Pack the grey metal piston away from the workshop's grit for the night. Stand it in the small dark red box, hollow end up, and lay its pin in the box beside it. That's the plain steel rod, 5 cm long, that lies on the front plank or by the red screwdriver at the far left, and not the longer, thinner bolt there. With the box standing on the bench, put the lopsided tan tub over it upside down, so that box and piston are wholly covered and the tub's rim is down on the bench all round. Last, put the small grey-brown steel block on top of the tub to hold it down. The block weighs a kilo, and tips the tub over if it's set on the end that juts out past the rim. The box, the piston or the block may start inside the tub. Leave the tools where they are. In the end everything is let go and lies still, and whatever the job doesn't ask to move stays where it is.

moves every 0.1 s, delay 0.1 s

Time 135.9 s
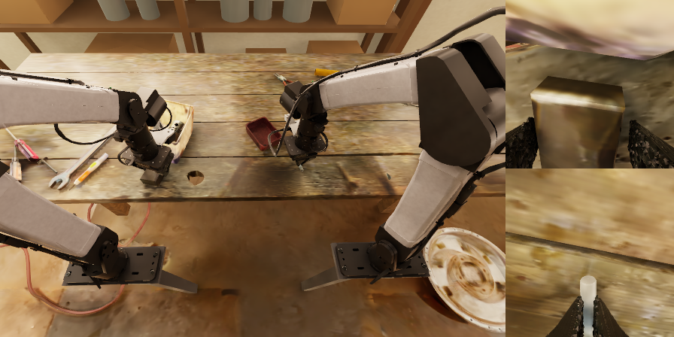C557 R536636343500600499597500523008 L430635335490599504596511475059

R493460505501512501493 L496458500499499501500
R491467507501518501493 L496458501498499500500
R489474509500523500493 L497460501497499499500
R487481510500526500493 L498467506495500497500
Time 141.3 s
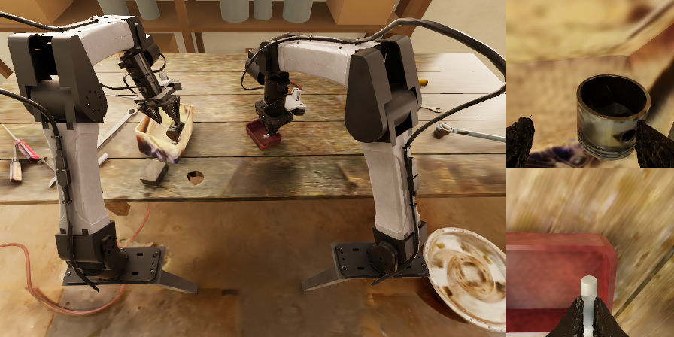C557 R515628364501600497551497414008 L435626374521596480593474475068

R495520506503500502493 L510508496498501504500
R495519505 L510512496497501504500
R495517505 L508514497496501504500
R495514504 L503516497496500504500
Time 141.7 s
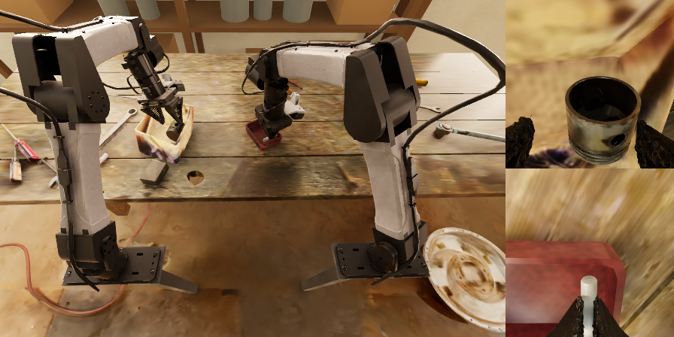C557 R515632364501600498551498414008 L437626373521595479593474474068

R496512504 L501516498496500504500
R496512503 L500513500497500505500
R496512503 L498515500497500505500
R497512502 L498516500497500506500
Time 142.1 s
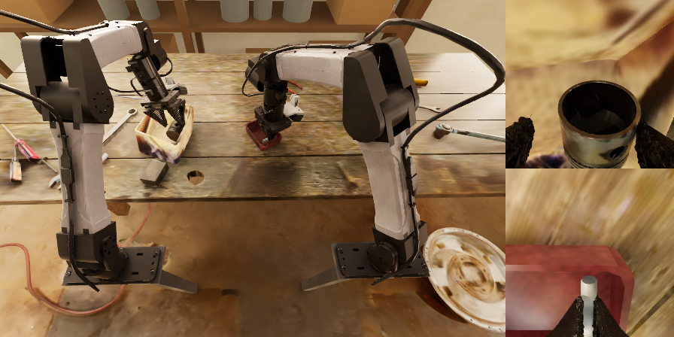C557 R515634365500600499551499414008 L438629373522594476593472475069

R497511502 L497516500498500506500
R497510502 L496513501499501506500
R497508502 L495511502500500506500
R497508502 L496508502500500505500
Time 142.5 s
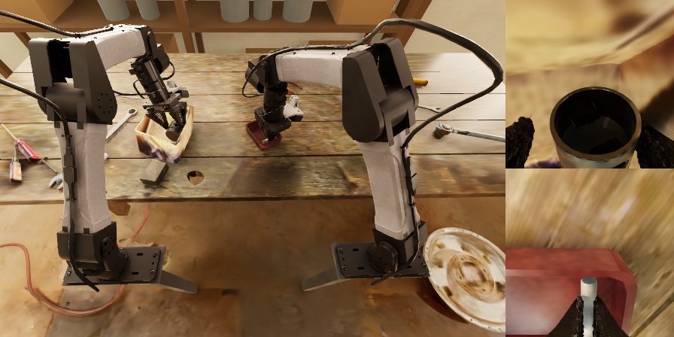C557 R515634365500600499551499414008 L438631372522594473593472475069

R497508501 L497508502500500505500
R497507502 L497508502500500505500
R497504502 L497508502500501505500
R498502502 L497507503500500505500
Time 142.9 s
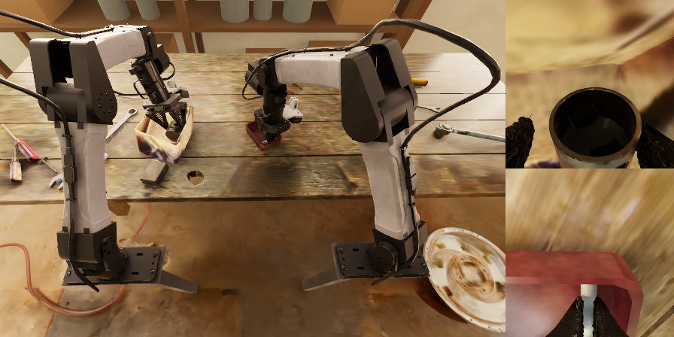C557 R514636365500600499551499414008 L438631372521594473593472475069

L497505503501500504500
L498501504502500502500
L499498504
L500498503
